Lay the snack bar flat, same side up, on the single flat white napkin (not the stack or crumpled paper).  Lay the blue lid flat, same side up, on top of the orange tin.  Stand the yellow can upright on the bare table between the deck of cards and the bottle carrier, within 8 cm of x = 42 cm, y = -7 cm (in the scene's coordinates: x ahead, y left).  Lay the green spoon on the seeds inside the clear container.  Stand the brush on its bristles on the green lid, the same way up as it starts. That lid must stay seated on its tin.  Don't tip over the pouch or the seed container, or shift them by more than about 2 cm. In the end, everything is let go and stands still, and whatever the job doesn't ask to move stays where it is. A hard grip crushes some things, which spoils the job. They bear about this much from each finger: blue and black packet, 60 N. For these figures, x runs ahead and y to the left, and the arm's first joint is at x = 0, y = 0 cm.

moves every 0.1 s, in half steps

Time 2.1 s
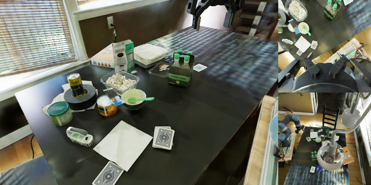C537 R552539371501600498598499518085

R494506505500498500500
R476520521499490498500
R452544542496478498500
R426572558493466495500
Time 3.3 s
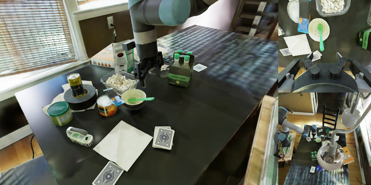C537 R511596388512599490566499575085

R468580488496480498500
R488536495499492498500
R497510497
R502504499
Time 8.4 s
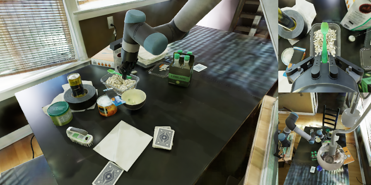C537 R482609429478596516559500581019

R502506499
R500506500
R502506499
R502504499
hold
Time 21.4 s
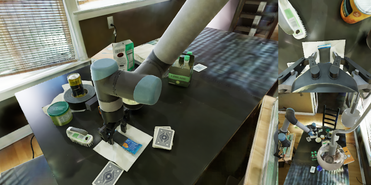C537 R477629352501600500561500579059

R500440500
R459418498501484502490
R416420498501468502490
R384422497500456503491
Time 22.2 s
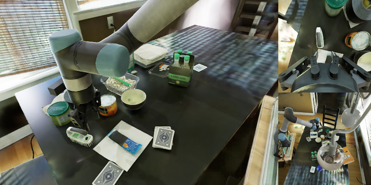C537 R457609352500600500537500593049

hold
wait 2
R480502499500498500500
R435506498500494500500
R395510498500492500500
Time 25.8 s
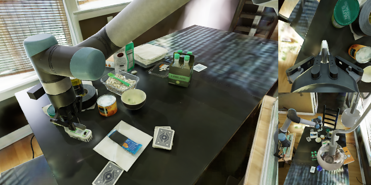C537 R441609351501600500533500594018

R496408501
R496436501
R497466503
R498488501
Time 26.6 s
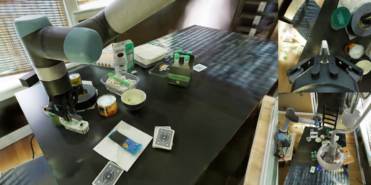C537 R441599351500600500533500594018

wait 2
R491498508
R467496526500504500490
R437494552500508500490
R412496576499514498490
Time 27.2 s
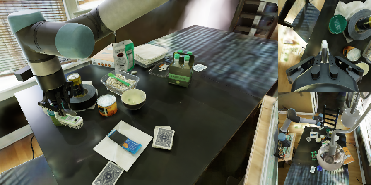C537 R433597357499600500536500593018

R404500591499516498490
R405504598499516498490
R416508596499516498490
R431510586500514497490
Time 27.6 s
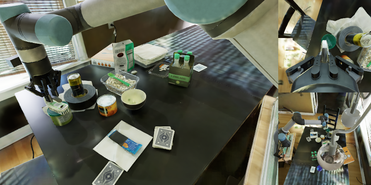C537 R416595374499600500545500589018

R452512567500512497490
R471514543499508498490
R490514519
R500516506
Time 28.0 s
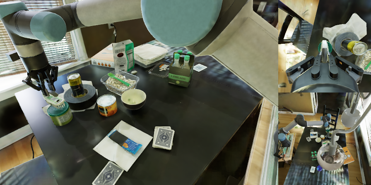C537 R411595381499600500549501587018

R503514500
R503512500
R503514500
R503514500
R500508500
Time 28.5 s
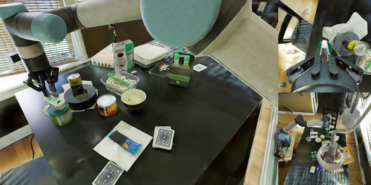C537 R411596381500600500549500587018

R500506500
R500504500
hold
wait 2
R501510502
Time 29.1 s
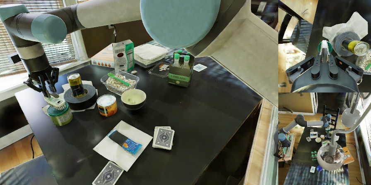C537 R411597381500600500549500587018

R501518502
R501518502
R501514502
R501512502
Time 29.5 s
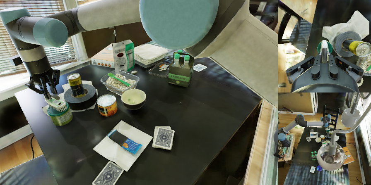C537 R411600382500600500549500587018

R501512502
R500510500
R500506500502500499524
R500504500502500499524
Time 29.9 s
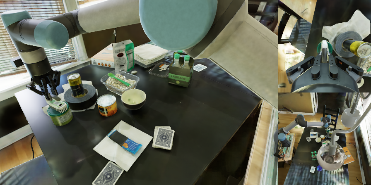C537 R411601382500600500549500587022

R500502500500500500524
R500502500500500500516
hold
hold
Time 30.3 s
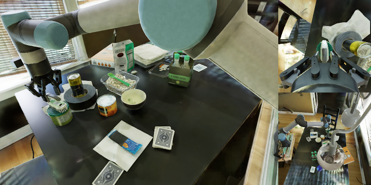C537 R412601382500600500549500587042

hold
hold
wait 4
R499480498500500500513
R499460498500500500513
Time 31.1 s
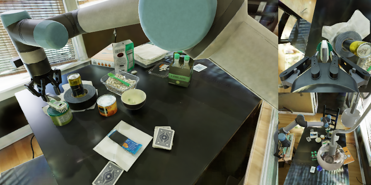C537 R412601382501600500549500587042

R500450500500500500540
R500452500500500503531
R500468500500500503529
R498480501501500502516
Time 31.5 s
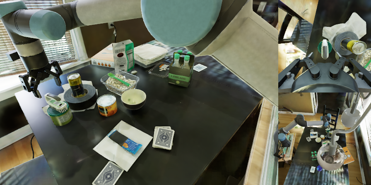C537 R412595381500600500549500587083

R500488503
R500490503
R500494500
R498492501
R498494501
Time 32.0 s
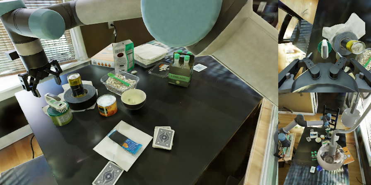C537 R411594382500600500549500587085

R498494501
hold
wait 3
R520498570500508500500
R568500695500524500500
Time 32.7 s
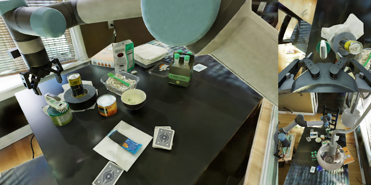C537 R414593389500600500552500586085

R591502744500530500500
R565504661500520500500
R522506550
R501508502
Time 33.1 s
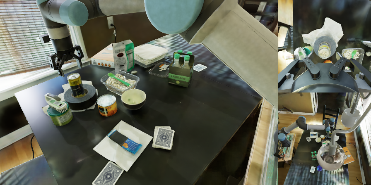C537 R423593414500600501561500579085

R500508500
R500508500
R502508499
R502508499
R502506499
hold
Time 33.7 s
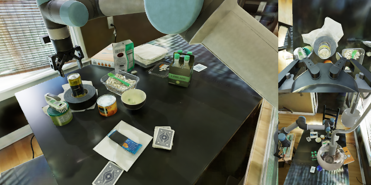C537 R423593414500600500561500579085

hold
R499514498
R500526497
R500528497
R500528497
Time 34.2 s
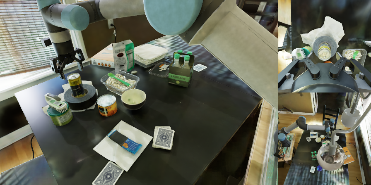C537 R423596414500600500561500579085

R500530497
R500538497
R500534497
R500526497
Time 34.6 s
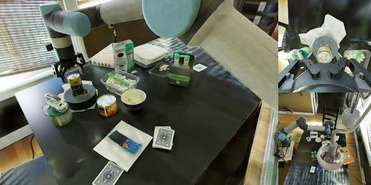C537 R423602414500600501561500579085

R500520497
R500512497499500498460
R500508497500500500460
R500504497500500500460
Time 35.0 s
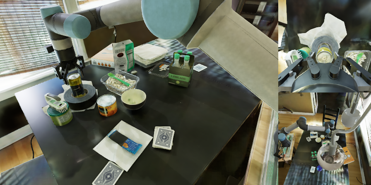C537 R423604414500600500561500579061

R500504497500500500460
R499498498500500500460
R499498498500500500460
R499498498500500500460
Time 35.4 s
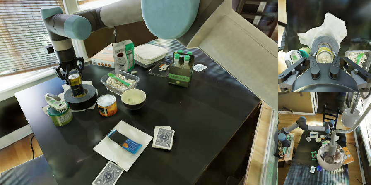C537 R423604414500600500561500579054

hold
hold
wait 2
R500478500
R500460500
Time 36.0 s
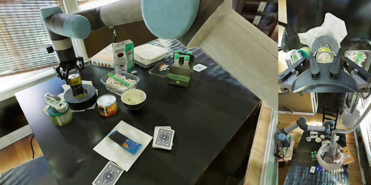C537 R424602414501600500561500579054

R500416500
R498386501
R523366499500516503490
R547370496501532502490
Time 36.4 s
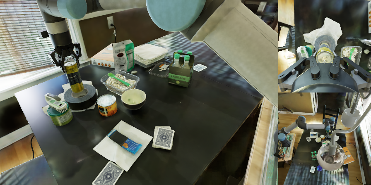C537 R426585413501600500565500576054

R567370492501544502490
R566370493501544502490
R544414496501528502490
R520458501501512502490
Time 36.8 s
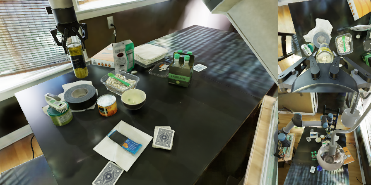C537 R435567412500600500580500560054

R503492503
R501494502
R503494500
R501494502
R501494502
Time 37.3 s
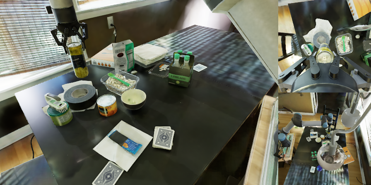C537 R435566412500600500580500560054

R501496502
hold
hold
hold
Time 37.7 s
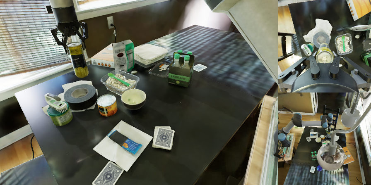C537 R436566412500600500580500560054

hold
R504498505
R518502511
R537506521
R559512531
R580516537500502500490
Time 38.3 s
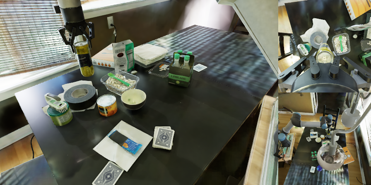C537 R443568416500600500580500560054

R599520541500504500490
R618526538
R635532534500504500490
R648538525
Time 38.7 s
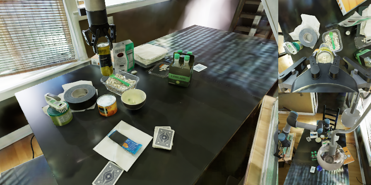C537 R465573423500600500582500558054

R659542513500504500490
R666546499500504500490
R671548484500506500490
R671552469
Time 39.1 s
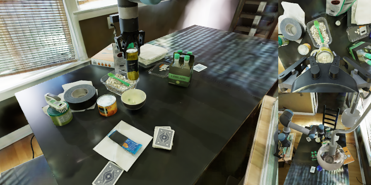C537 R495581423500600500583500555054

R668554456500504500490
R659554445
R646552437500504500490
R631550432
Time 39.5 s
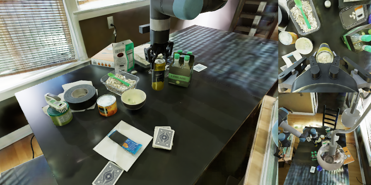C537 R524590413500600500584500553054

R614548430500504500490
R597542435
R577536442499504498490
R556526454
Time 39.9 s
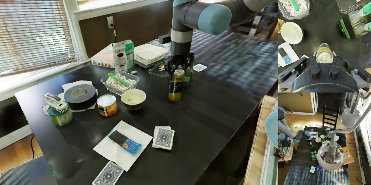C537 R541597401500600500586500552054

R533518471
R515508487
R505504496
hold
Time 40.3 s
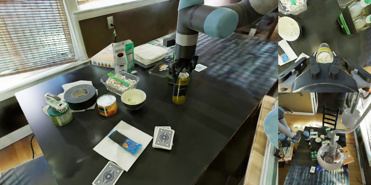C537 R544599399500600500586500551054

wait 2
R502512499
R502520499
R502524499
R502518499
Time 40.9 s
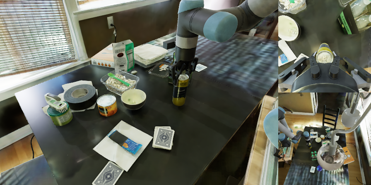C537 R544601399500600500586500551054

R502514499
R502512499
R502510499498500501522
R502506499498500501522
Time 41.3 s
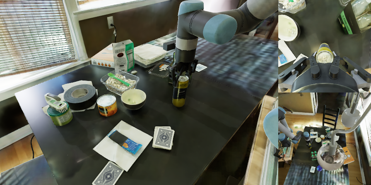C537 R544603399500600500586500551057

R502504499500500500522
R500504500500500500517
hold
hold
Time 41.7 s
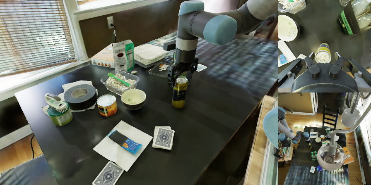C537 R544603399500600500586500551076

hold
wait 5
R500480500500500500509
R500460500500500500509
R500444500500500500508
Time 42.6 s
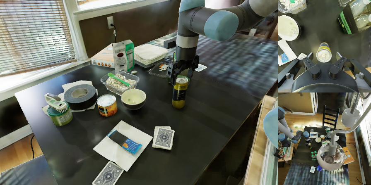C537 R544599399500600500586500551085

R498446501
R508438543500516500500
R517428583502532499500
R524420614503544500500
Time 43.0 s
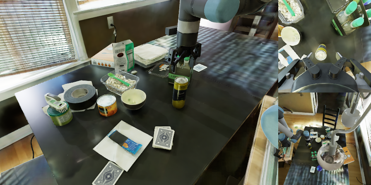C537 R546588407500600500591500541085

R526422613503544500500
R527424611501544502500
R527424611500544500500
R526424613500544500500
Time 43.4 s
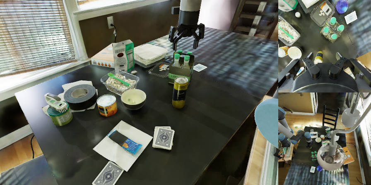C537 R551575427500600500599500514085

R526426613500544500500
R526426613500540500500
R527426611500536500500
R517452572500522500500
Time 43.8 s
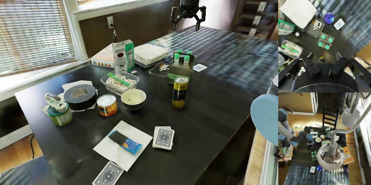C537 R555562447500600500599500490085

R509478532500510500500
hold
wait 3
R500506513
R504526547500504500500
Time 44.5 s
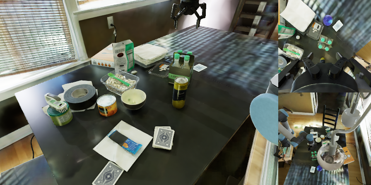C537 R556561450500600500599500487085

R510558597500508500500
R518592643500514500500
R527628669500518500500
R538658681500520500500
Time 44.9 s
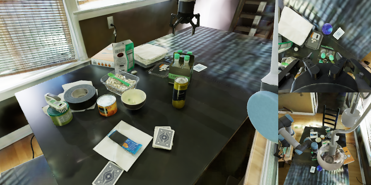C537 R559579475500600500598500479085

R548684678501520502500
R555698664501520502500
R558700638500520500500
R554684609500516500500
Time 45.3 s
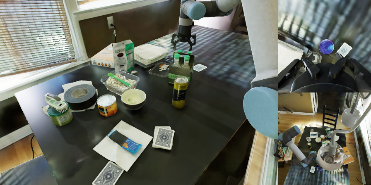C537 R569614504500600500594500467085

R547650576500512500500
R531598545500508500500
R513544518
R502510506
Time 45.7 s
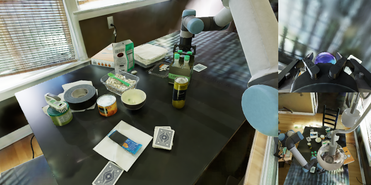C537 R574631512500600500593500463085

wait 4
R502504499
R502506499
R502506499
R502506499
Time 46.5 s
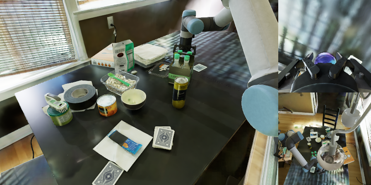C537 R574631512500600500593500462085

R502506499
R503508497
R503508497
R503508497
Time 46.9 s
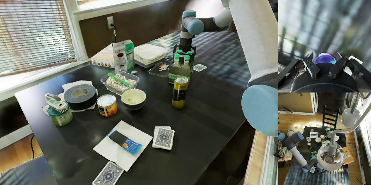C537 R574632512500600500593500462085

R502508499
R502508499
R502508499
R502506499
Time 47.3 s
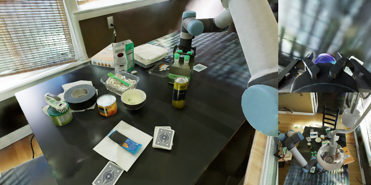C537 R574633512500600500593500462085

R502508499
R502508499
R502508499
R502508499
